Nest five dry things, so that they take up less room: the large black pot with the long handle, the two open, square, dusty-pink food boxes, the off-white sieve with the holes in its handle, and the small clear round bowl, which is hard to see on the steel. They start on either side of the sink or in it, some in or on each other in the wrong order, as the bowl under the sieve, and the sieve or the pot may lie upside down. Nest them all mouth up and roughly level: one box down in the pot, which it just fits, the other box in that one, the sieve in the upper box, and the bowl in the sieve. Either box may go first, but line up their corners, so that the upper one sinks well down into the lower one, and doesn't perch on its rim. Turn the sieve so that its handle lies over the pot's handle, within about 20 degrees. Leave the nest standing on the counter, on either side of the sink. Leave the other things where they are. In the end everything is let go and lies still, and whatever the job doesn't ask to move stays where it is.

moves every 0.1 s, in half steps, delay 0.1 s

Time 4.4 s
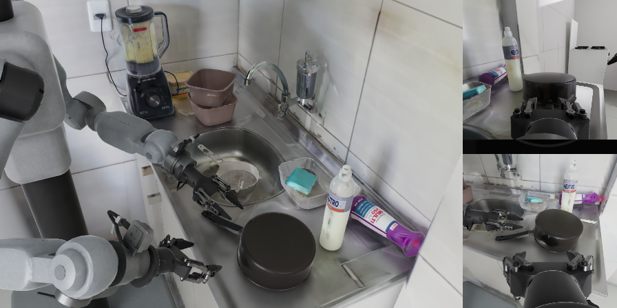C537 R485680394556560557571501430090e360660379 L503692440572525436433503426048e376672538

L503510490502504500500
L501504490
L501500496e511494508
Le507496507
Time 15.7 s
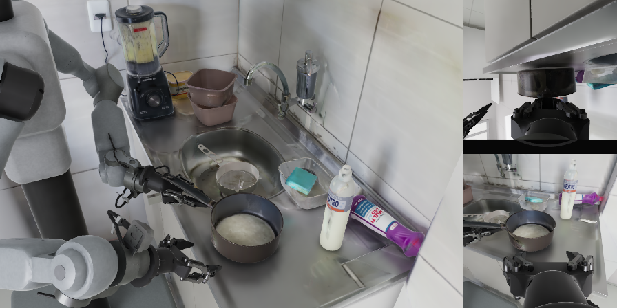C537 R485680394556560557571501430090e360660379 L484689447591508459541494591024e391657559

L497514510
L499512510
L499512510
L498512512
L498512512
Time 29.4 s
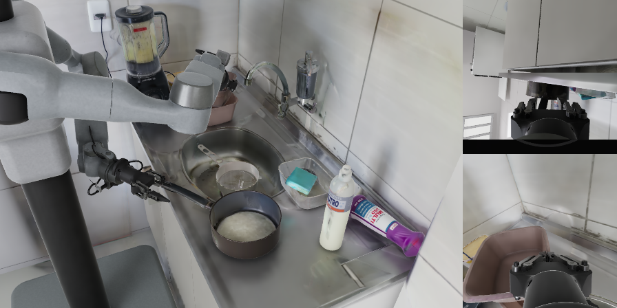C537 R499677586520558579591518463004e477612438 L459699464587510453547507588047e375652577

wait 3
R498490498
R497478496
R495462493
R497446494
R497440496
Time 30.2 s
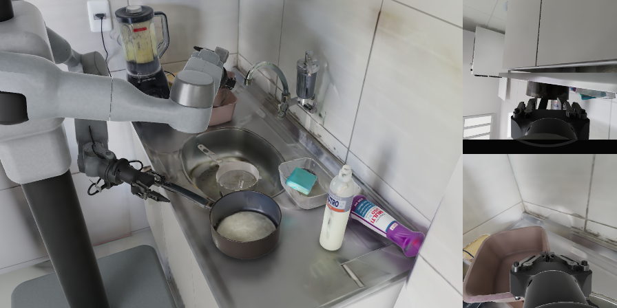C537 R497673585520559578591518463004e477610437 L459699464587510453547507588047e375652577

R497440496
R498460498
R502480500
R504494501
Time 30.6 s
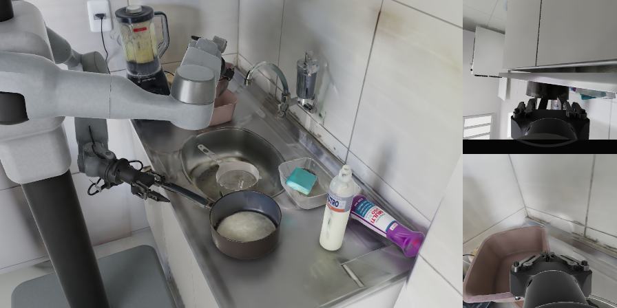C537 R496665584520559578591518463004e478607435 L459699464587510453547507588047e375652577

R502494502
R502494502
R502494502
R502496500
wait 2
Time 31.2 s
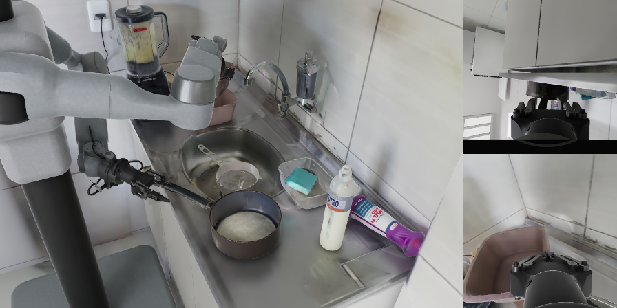C537 R496665584520558579591518463004e479607434 L459699464587510453547507588047e375652577

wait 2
R500498484
R501498466502504500497
R505500444500510500497
R503504430500510500497
R502502426500510500497
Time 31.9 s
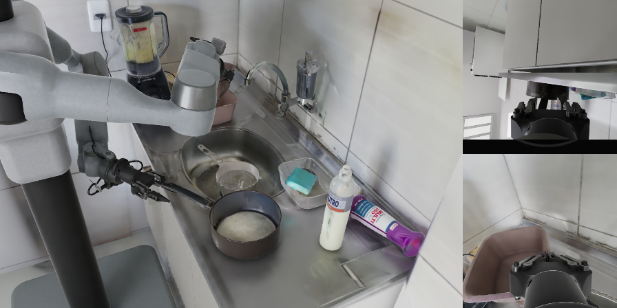C537 R497664576524558578590518459004e479607428 L459699464587510453547507588047e375652577

R504504422500510500497
R502502426500510500497
R504504424500510500497
R502502426500510500497
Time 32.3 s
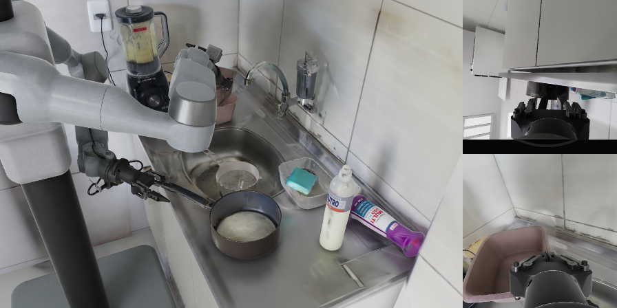C537 R497663562530557577586518453004e479607415 L459699464587510453547507588047e375652577

R504504424500512500497
R502502426500510500497
R502504424498510502497
R504504422498512502497
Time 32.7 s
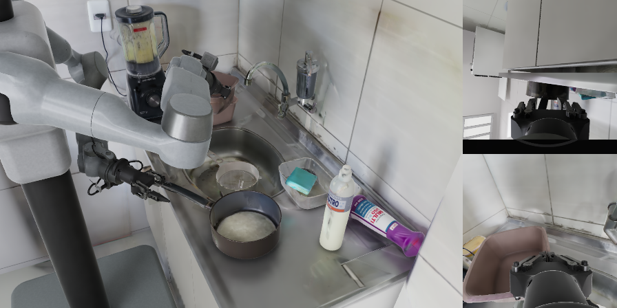C537 R498663547536557574583518447004e477607402 L459699464587510453547507588047e375652577

R504502424500510500497
R502504426500510500497
R506506422500512500497
R504506424500510500497
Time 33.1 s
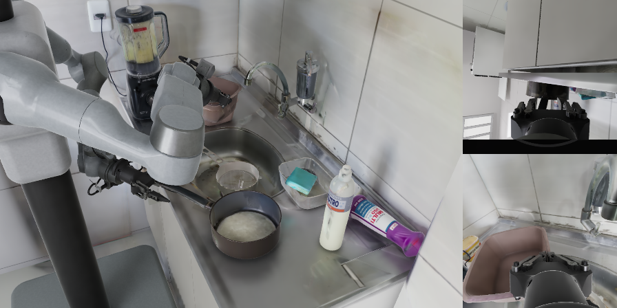C537 R499662533541556572578518441004e474606390 L459699464587510453547507588047e375652577

R504508422498510500497
R506508422498512500497
R506508424500512500497
R506508424500512502497
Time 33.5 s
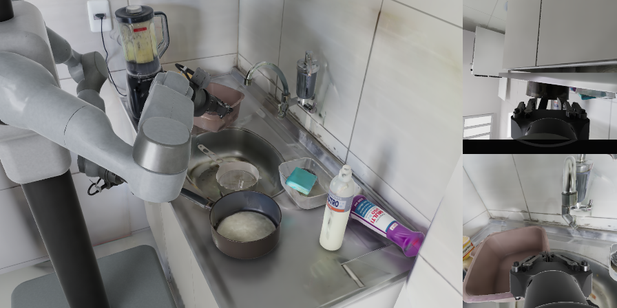C537 R500662518547556568574518435004e468605378 L459699464587510453547507588047e375652577

R506510422498512502497
R508510422498510500497
R506510422498510500497
R508510422498512502497
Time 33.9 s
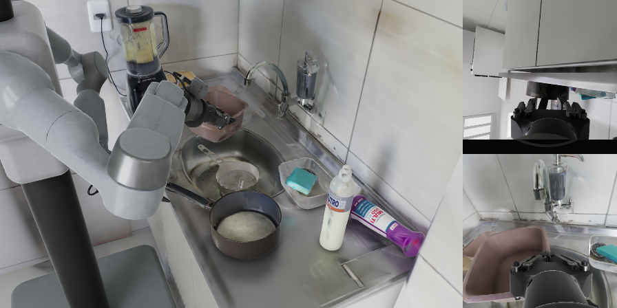C537 R501663504552556565569518430004e461603367 L459699464587510453547507588047e375652577

R508510424500512502497
R510510423500512500497
R509512420498512500497
R508512422498512502497
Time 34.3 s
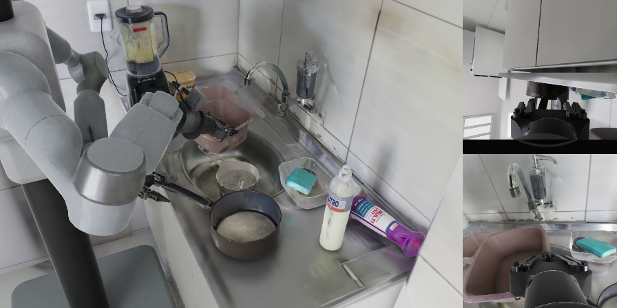C537 R503664490557556560563518424004e452600357 L459699464587510453547507588047e375652577

R508512424500512502497
R510512425500512502497
R510514423498512502497
R512514423498512500497
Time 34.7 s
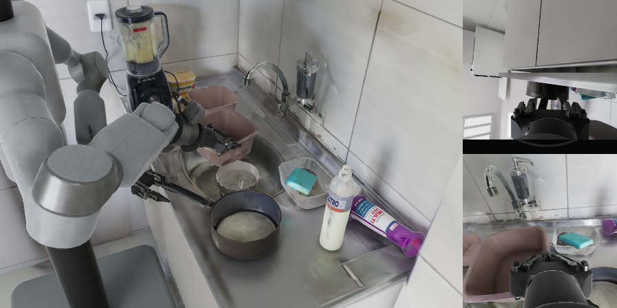C537 R505665477561556556557518420004e443597349 L459699464587510453547507588047e375652577

R512514423498510500497
R510516423498512502497
R513514421500512502497
R510514425500512502497
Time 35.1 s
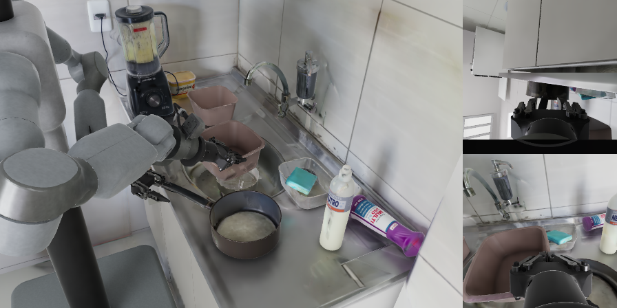C537 R508666461565556551551518416004e431593342 L459699464587510453547507588047e375652577

R515514419498514502497
R514514423498512502497
R517514420498512502497
R515516419498512502497
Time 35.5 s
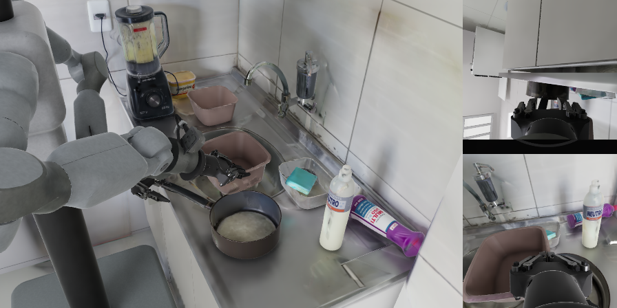C537 R510668448568556546544518412004e421589338 L459699464587510453547507588047e375652577

R515516419498514500497
R514514425498512500497
R510514437498510502497
R509512447498508502497
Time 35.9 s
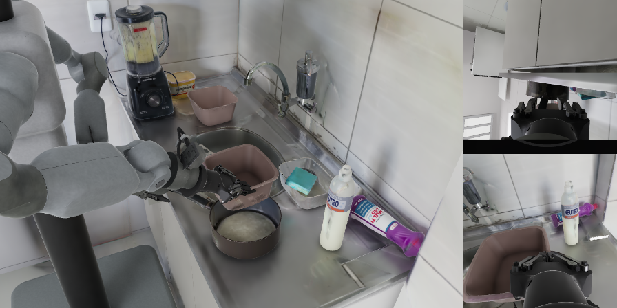C537 R513669436572556541538518409004e414586336 L459699464587510453547507588047e375652577

R504510468
R504508472500504502497
R502508472
R504508470498504500497
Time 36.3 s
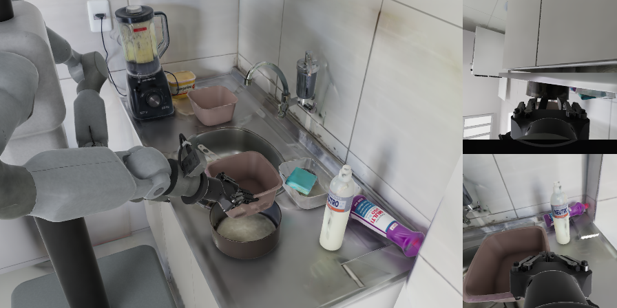C537 R514670428573557539535518408004e410584336 L459699464587510453547507588047e375652577

R503508474498506500497
R500508482
R500508484
R502508484
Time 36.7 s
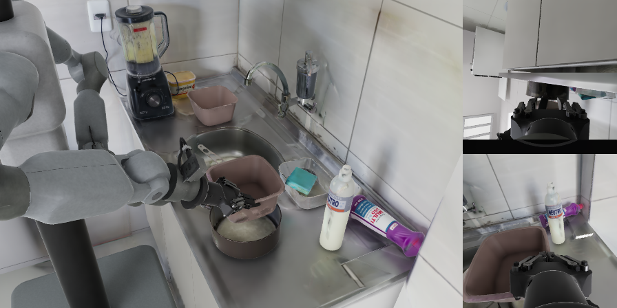C537 R515670425574556537532518407004e408583335 L459699464587510453547507588047e375652577

R502508482500502502497
R500508484
R500508486
R499506490
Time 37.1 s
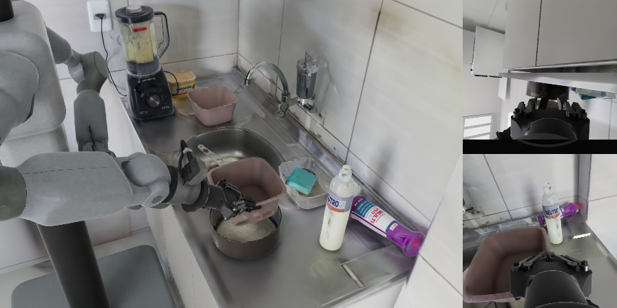C537 R515671423574556536532518407004e407583335 L459699464587510453547507588047e375652577

R499506494
R499506496
R499506496
R499506496
R498504498
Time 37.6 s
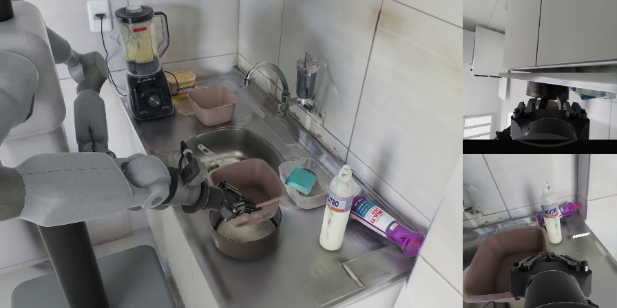C537 R515671422574557536532518407004e407583335 L459699464587510453547507588047e375652577

hold
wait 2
R498516498496506501497
R497530496492508501497
R493546509
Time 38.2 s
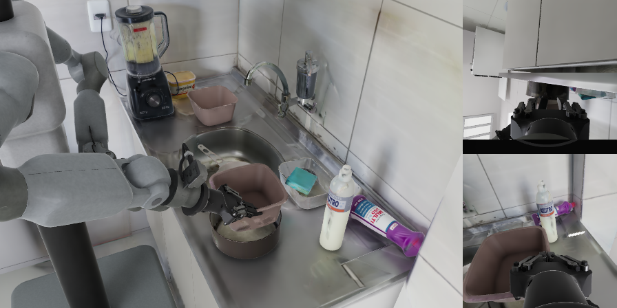C537 R516673420575558533529516406004e408583335 L459699464587510453547507588047e375652577

R492550511
R496542503
R498534502
R499530504
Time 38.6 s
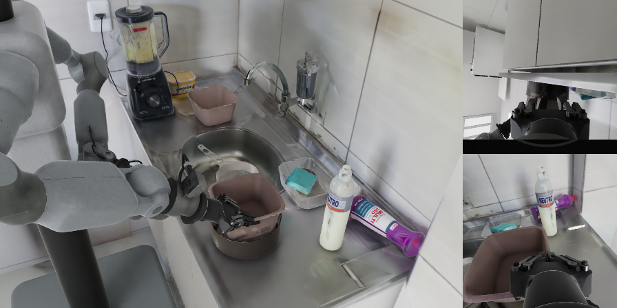C537 R515681421575559531528515405004e414585336 L459699464587510453547507588047e375652577

R497528504
R499522504
R500516502
R499514504
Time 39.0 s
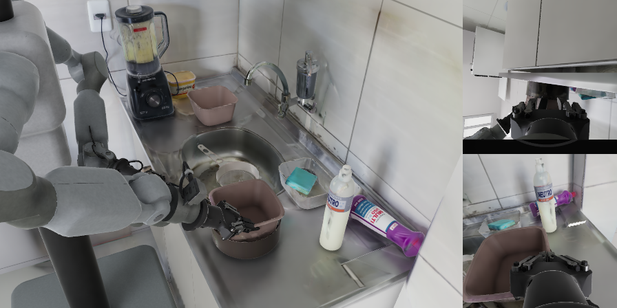C537 R515686420575559531528515405004e418586337 L459699464587510453547507588047e375652577

R499512504
R500512502
R500510502
R500512502
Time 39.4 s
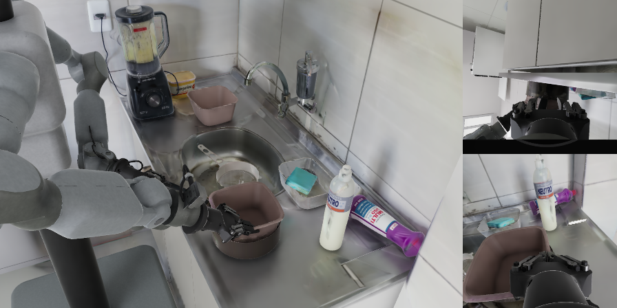C537 R515689421575559531528515405004e420587338 L459699464587510453547507588047e375652577

R500510502
R500506502
hold
hold
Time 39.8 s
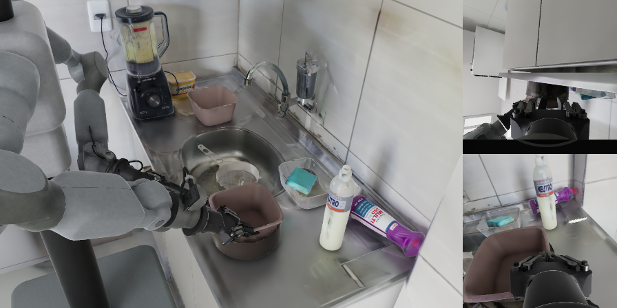C537 R514690421575559531528515405004e421587338 L459699464587510453547507588047e375652577

hold
R500500500500500500519
R500500500500500500519
R502500500500500500515
hold
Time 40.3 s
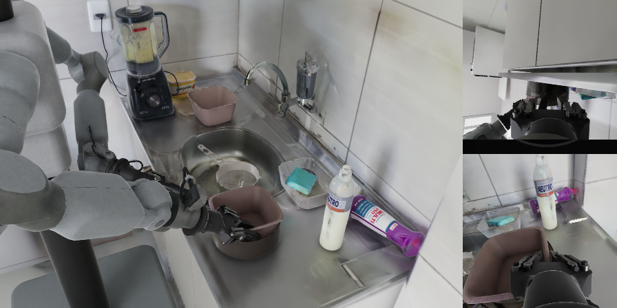C537 R514690421575559531528515405019e421587338 L459699464587510453547507588047e375652577

hold
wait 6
R500482498
R501464494
R503442496
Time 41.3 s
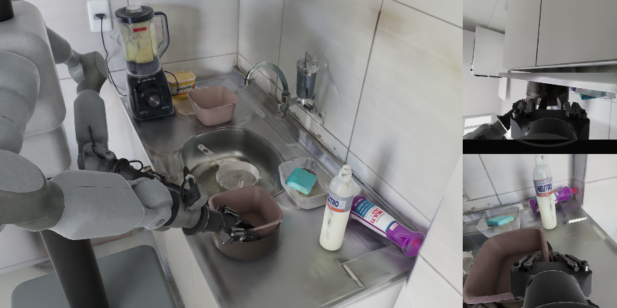C537 R514689420574559531528515405021e419587338 L459699464587510453547507588047e375652577

R503434496
R495448522501488494500
R486466545499476492500
R476486557497472496500
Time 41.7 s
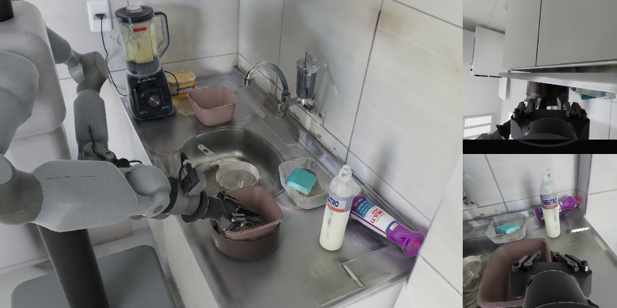C537 R514679423573558536534514407022e413584336 L459699464587510453547507588047e375652577

R473490563497470496500
R473492569497470494500
R473494569497470494500
R470496571497468496500
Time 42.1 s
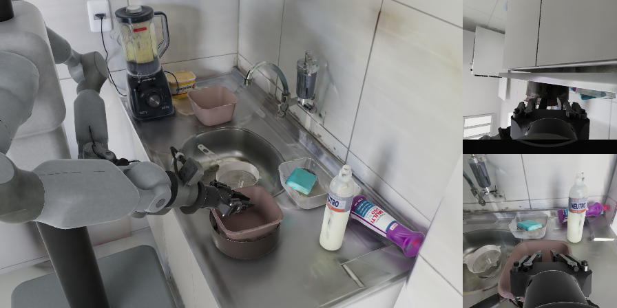C537 R510677435567556549554509416022e414585336 L459699464587510453547507588047e375652577

R473494569497468496500
R475494567497470494500
R477496568497470494500
R475496569497470496500
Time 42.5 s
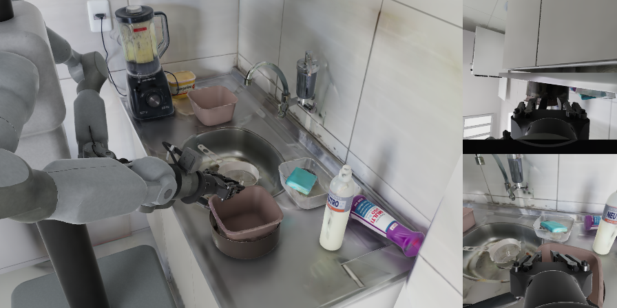C537 R504676449556555562572504431022e418586338 L459699464587510453547507588047e375652577

R477494568497472494500
R479494570499472494500
R477496569499474496500
R479496570497476494500
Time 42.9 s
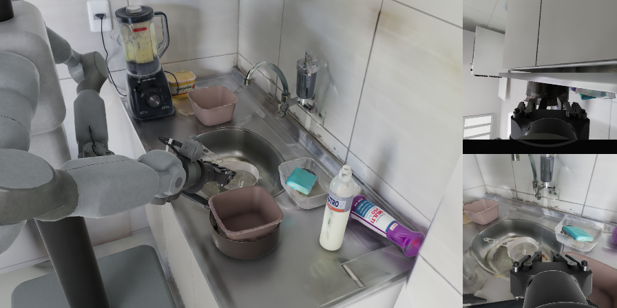C537 R499675461546555570583501445022e424589339 L459699464587510453547507588047e375652577

R478496572499474494500
R478498574499476496500
R481498570499478496500
R476496573499478496500
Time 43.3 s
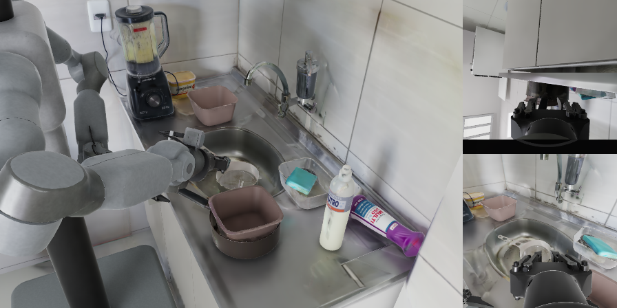C537 R495676476534555576592496462022e434594344 L459699464587510453547507588047e375652577

R478500572499480496500
R478498574501480496500
R478500574499482496500
R478502572499484496500
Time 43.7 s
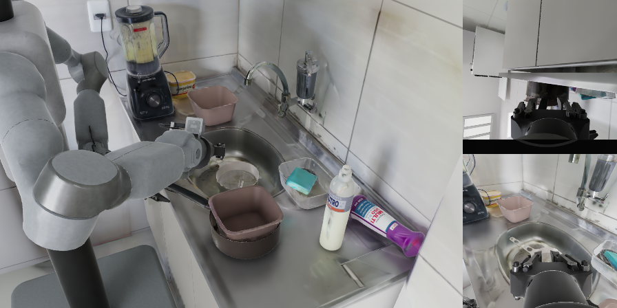C537 R491676488525555579596494473022e442598349 L459699464587510453547507588047e375652577

R478500576501484496500
R480504572500484498500
R480504574500486498500
R478504574499486496500
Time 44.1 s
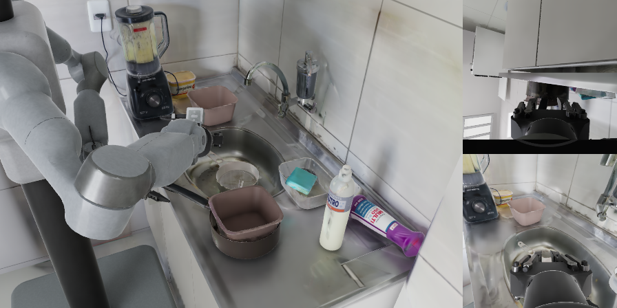C537 R487677503517556581599491485022e454603359 L459699464587510453547507588047e375652577

R476502573499486496500
R478502574500486498500
R480504574500486498500
R478504572501486496500
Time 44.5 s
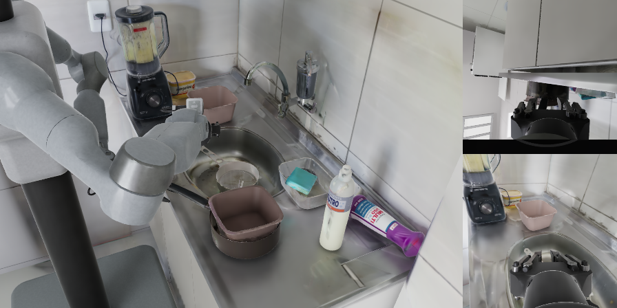C537 R483678517511556582599490494022e462607370 L459699464587510453547507588047e375652577

R476504573501486496500
R476506571498486498505
R476506571498486498505
R478504574500486498500
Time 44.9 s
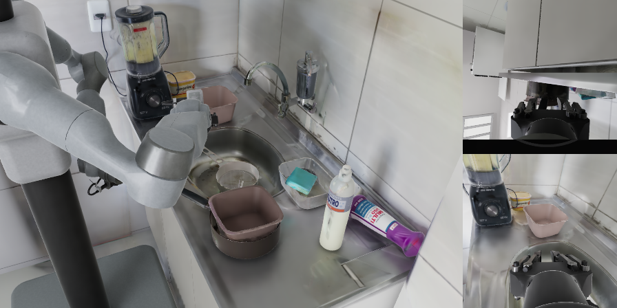C537 R479680531504557582599488503024e469610382 L459699464587510453547507588047e375652577

R476506571500486498500
R476508571499486496500
R476508571498486498500
R476506571498486498500
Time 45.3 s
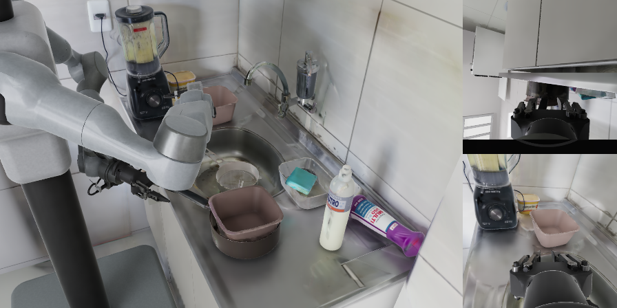C537 R476681545498557582598486513026e474612396 L459699464587510453547507588047e375652577

R478506572499486496500
R476506571501486496500
R476506571500486498500
R477508569498486498500
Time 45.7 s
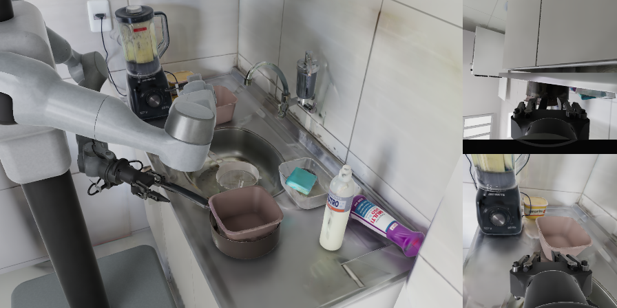C537 R472682559491558581596485522026e477613410 L459699464587510453547507588047e375652577

R478506572499486496500
R486502545500492498500
R487502539500492498500
R488506541498492498500
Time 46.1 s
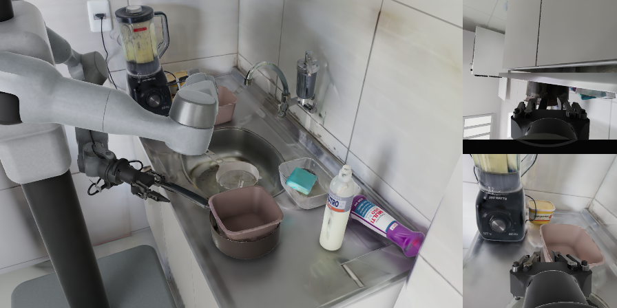C537 R468683570486558580594483529026e478613422 L459699464587510453547507588047e375652577

R486504545498492498500
R488502527
R493502519500496498500
R493504519
